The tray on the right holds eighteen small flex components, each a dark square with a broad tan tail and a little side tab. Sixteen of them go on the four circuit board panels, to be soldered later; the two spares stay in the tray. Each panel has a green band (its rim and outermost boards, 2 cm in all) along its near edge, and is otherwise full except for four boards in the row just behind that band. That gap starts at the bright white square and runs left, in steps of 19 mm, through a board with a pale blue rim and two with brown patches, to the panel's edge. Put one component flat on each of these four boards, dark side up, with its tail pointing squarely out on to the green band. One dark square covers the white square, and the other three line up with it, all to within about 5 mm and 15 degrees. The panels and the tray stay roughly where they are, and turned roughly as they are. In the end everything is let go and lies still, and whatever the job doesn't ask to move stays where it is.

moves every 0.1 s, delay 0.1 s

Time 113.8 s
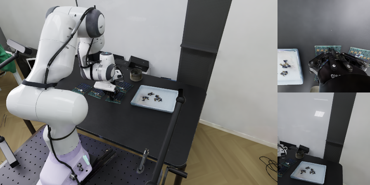C540 R450710495500600500405500532009e440554426

R499498499
R500498499
R500498499
R501498499
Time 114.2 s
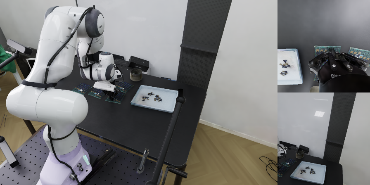C540 R450710495500600500405500531009e439554426

R500498499
R500498499
R500498499
R500498499500500500526
R500499499500500500526
R500499498500500500525
R500500498500500500516
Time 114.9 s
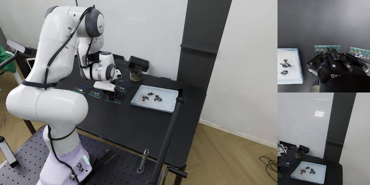C540 R450710495500600500405500531023e439554426

R500500498500500500506
hold
hold
hold
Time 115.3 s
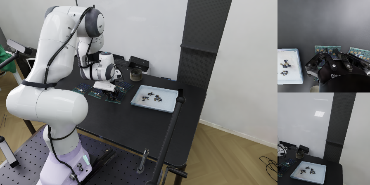C540 R450710495500600499405500531035e439554426

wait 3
R500497501
R500494501
R500487501
R500482500
R508478500500499500492
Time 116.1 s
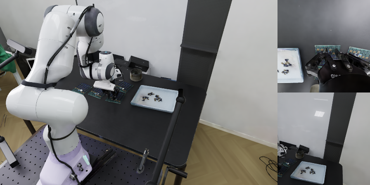C540 R450708495500600500405500532034e439553425

R515476500499499500492
R535479501499497501494
R553483503499496501500
R574490506500494501500
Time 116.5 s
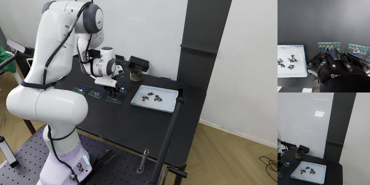C540 R455702496501600500405501532026e441549422

R586496511500493501500
R592503515500492501500
R592509518500491501500
R587518521500491502500
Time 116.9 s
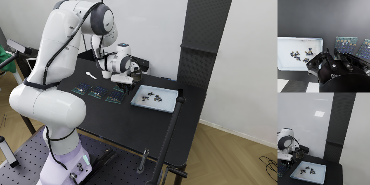C540 R481697495501600500404501528026e451549419

R581525522500492502500
R564528522500493502500
R549529521500494502500
R528527519501495502500
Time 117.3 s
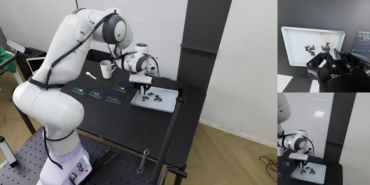C540 R506699496502600499403502523026e462557420

R514523517501495502500
R505519514501496502500
R502516512501497502500
R501513510501497502500
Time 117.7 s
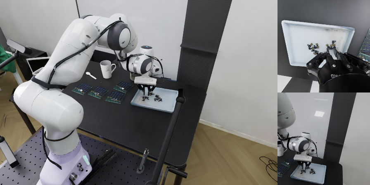C540 R511703499502600499402502521026e465563421

R502512508500497502500
R501511507500497502500
R501510507501497502500
R501510507501498502500
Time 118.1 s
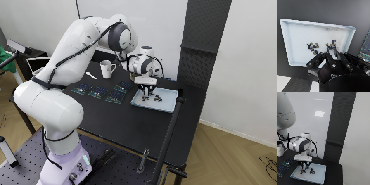C540 R511704499501600499402502521026e465564421

R501510506501498502500
R502509505
R502507504
R501504503
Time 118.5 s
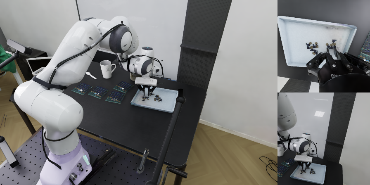C540 R511706500500600500402500520026e466565422

hold
hold
R499498499
R499498499
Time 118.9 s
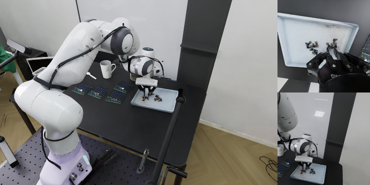C540 R512707501500600500402500519026e467567422

R500498498
R500498498
R500498498
R500498498
R500498498
R500498498
R499502498e499500501
R498510498e499505503
R497514498e500508504
R497513498e500508504
R498511500
R499508501
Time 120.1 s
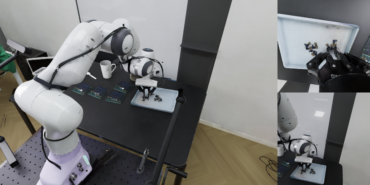C540 R511709500499600499402499519026e467568422

R500506503
R500505503
R500505503
R500505503
R501504503
R501503504
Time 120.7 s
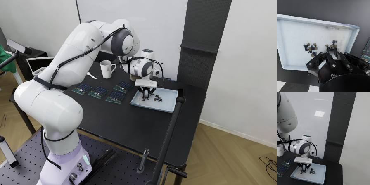C540 R510710500499600499402499519026e467568422

R502502503
R502503502
R501502501
R501502501
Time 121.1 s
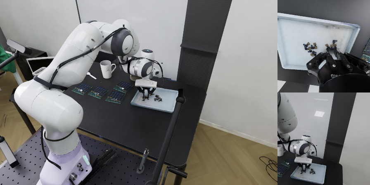C540 R510710501499600500402499519026e467569422

R501502501
R501502501
R501502501
R501502501
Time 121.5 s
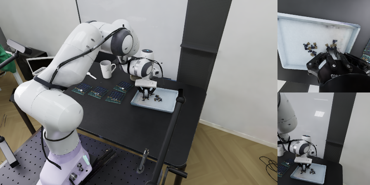C540 R510710501500600500402500519026e467569423

R501502500
R501502500
R501502500
R501502500
R501501500500501500473
R501500500500501500473
R501500500500500500476
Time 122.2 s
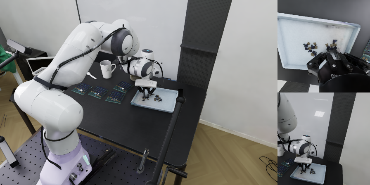C540 R511710501500600500402500519020e467569423

R499501499499500500484
R499500499499500500484
R499500499499500500484
R499497499
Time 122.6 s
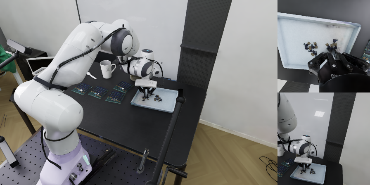C540 R511710501500600500402500520016e467569423

R499494499
R499490499
R499486499
R499484498
R499483498
R498484497
R498484496
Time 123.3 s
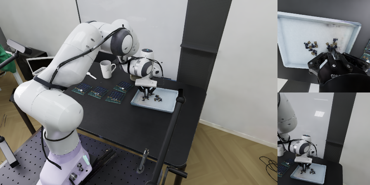C540 R511709502501600501402501520016e467569423

R497485495
R497485495
R497485495
R497485495
R497486494
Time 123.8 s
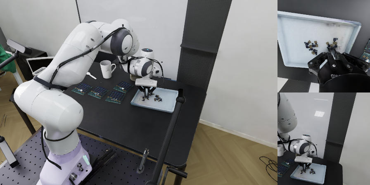C540 R512708502501600501402501520016e467568423

R496490492
R496494493
R497498494
R498501497
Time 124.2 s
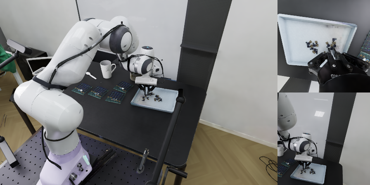C540 R511705501500600500402501519016e466566422

R499502499
hold
R501501502
R501501502
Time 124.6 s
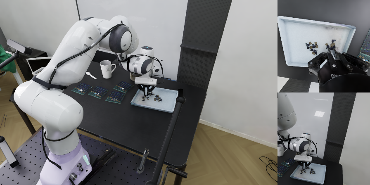C540 R511705500500600499402500520016e466565422

R501501502
R501501502
R501501502
R501501502
R501501502
R501501502
R501499502
R500497502
R493494502
R485490502501501500490
R463487501501502500490
R443485499500503500490
R422486498501504500490
R409487496501504500490
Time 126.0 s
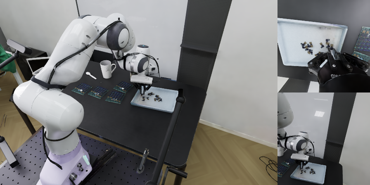C540 R501703502500600499402500522016e462562422

R402492494501505500490
R401496492501506500490
R408502491502506500490
R415506491502506500490
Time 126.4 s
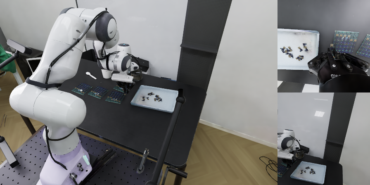C540 R472702504499600498403500526016e450556424

R434509492502505500490
R451510494502504500490
R474508496502503499490
R490507497502502499490
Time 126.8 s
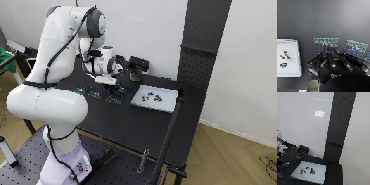C540 R450705503499600498404500529016e440554426

R499506499
R502507500
R502507500
R501507501
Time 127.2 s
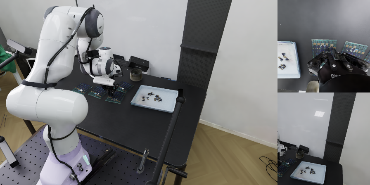C540 R448706502500600498405500530016e439554427

R500507501
R500506501
R500505502
R500504502
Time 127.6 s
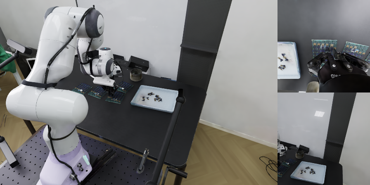C540 R448707502500600498405500530016e439555427

R500504502
R500504501
R499503500
hold
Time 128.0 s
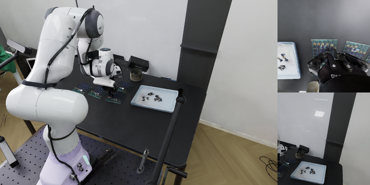C540 R449708502500600500405500531016e439555427

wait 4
R501501500e501501501
R501505500e501504502
R500507500e501506503
R500507500e501505503
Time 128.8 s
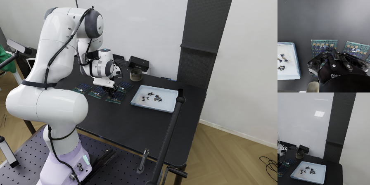C540 R448708502500600500405500531016e438556427

R500505501
R500503502
R500502502
R500502502
